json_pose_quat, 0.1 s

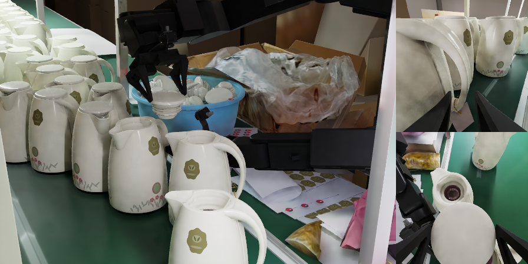R 539 -77 288, -7 64 -77, 99 12 1, 84. L 490 -157 122, 65 -76 -8, -76 -65 0, 31. Camera 1036 1059 664, -42 -83 -35, -89 45 0
{"right": {"position": [0.539, -0.077, 0.288], "rotation": [0.252, -0.623, -0.704, -0.228], "gripper": 0.084}, "left": {"position": [0.490, -0.157, 0.122], "rotation": [0.285, 0.669, -0.308, 0.614], "gripper": 0.031}}

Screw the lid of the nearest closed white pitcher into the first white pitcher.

{"right": {"position": [0.541, -0.079, 0.291], "rotation": [0.250, -0.624, -0.704, -0.227], "gripper": 0.044}, "left": {"position": [0.476, -0.162, 0.128], "rotation": [0.289, 0.669, -0.300, 0.615], "gripper": 0.032}}
